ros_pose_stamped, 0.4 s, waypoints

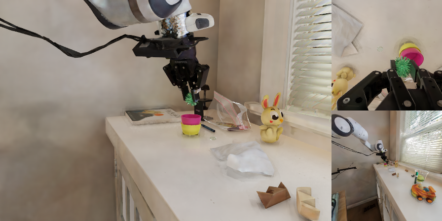R 751 179 123, 34 4 -94, -11 99 1, 28. Camera 217 -352 238, 63 75 -20, 77 -64 0
pose: {position: {x: 0.7510, y: 0.1790, z: 0.1235}, orientation: {x: -0.051, y: 0.984, z: 0.013, w: 0.171}}
gripper: {position: 0.0285}

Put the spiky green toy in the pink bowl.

pose: {position: {x: 0.7892, y: 0.2154, z: 0.1018}, orientation: {x: -0.045, y: 0.983, z: 0.007, w: 0.176}}
gripper: {position: 0.0001}
